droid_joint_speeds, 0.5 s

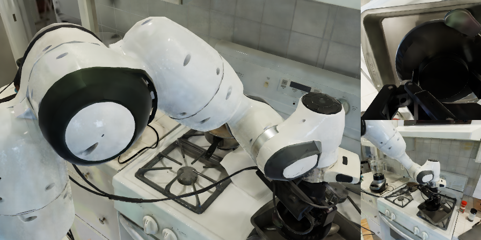R joints 18 4 -26 -132 4 146 -4, 557 -73 138, 16 0 -99, 11 99 1, 64. Camera 6 -371 827, 44 67 -60, 84 -55 0

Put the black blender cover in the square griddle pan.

[-0.03, 0.06, 0.00, 0.02, 0.05, 0.04, -0.06, 0.71]
